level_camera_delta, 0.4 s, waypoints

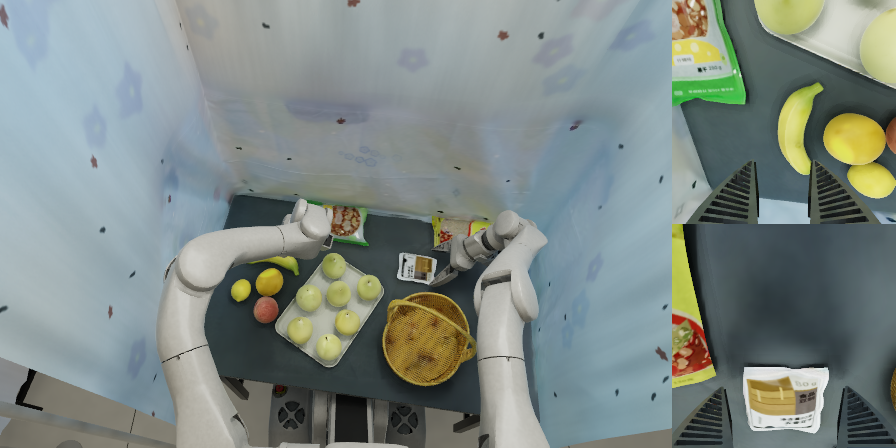R 321 1333 588, -43 90 8, -18 1 -98, 107. L -142 1226 611, -30 92 27, -23 20 -95, 51. Camera 1374, 1 87 48, 100 -1 0

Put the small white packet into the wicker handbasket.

R453523508500500500501 L500500500500500500501
